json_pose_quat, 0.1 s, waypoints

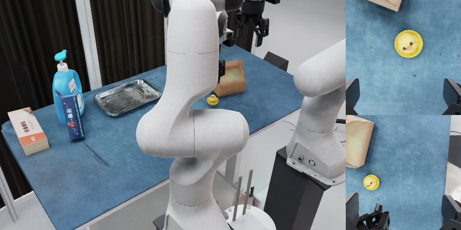R 330 -243 298, -2 1 -100, -100 0 2, 85. L 423 -144 132, 1 1 -100, -100 -9 -1, 85. Camera -517 652 890, 66 -44 -61, -56 -83 0
{"right": {"position": [0.330, -0.243, 0.298], "rotation": [0.003, 0.708, -0.706, -0.010], "gripper": 0.085}, "left": {"position": [0.423, -0.144, 0.132], "rotation": [0.009, -0.739, 0.674, 0.001], "gripper": 0.085}}

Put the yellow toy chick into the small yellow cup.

{"left": {"position": [0.418, -0.142, 0.132], "rotation": [-0.002, -0.737, 0.676, 0.004]}}
